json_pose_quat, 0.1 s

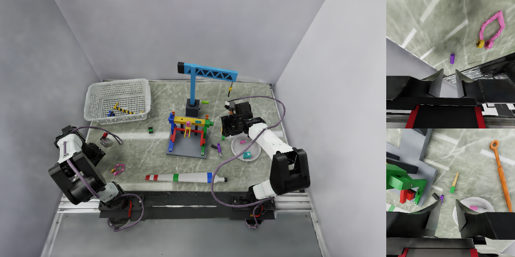R 332 -199 98, 49 30 -82, 36 -93 -13, 39. L 153 466 65, 2 0 -100, -59 -81 -1, 35. Camera -150 -2 952, 50 -2 -86, 0 -100 2
{"right": {"position": [0.332, -0.199, 0.098], "rotation": [0.114, -0.941, -0.155, -0.278], "gripper": 0.039}, "left": {"position": [0.153, 0.466, 0.065], "rotation": [0.002, -0.951, 0.310, -0.012], "gripper": 0.035}}

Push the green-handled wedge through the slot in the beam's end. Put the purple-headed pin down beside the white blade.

{"right": {"position": [0.336, -0.216, 0.072], "rotation": [0.033, -0.966, -0.042, -0.251]}, "left": {"position": [0.144, 0.462, 0.052], "rotation": [-0.020, -0.942, 0.334, -0.002]}}
